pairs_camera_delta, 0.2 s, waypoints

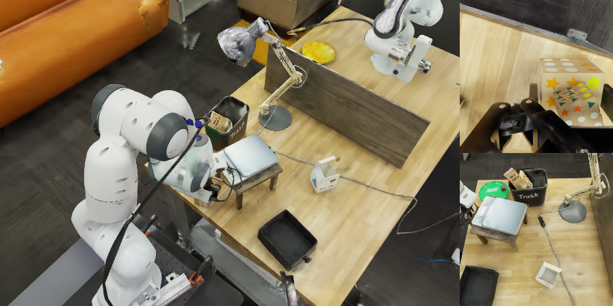R -99 158 1439, 0 59 81, -91 -34 25, 64. Camera 1295, 0 -60 -80

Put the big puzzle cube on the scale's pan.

position x=+2 y=+0 z=+3 rotation rx=-0.4 ry=-0.3 rz=-0.7 grip=+1
